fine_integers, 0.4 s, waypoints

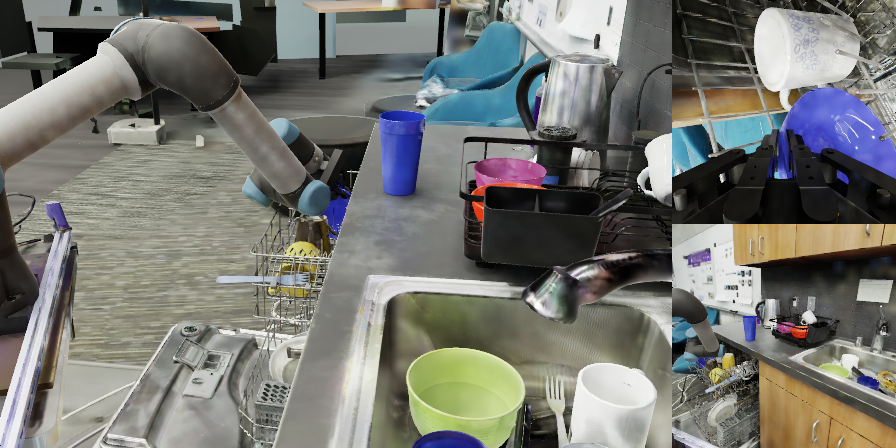R 733 520 555, 65 35 -68, -56 -39 -73, 7. Camera 260 -987 1146, 26 88 -40, 96 -29 0
73304,51967,55488,-20974,11458,-5710,748

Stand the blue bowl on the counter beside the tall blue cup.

70232,51142,69467,-22228,10938,-6230,0
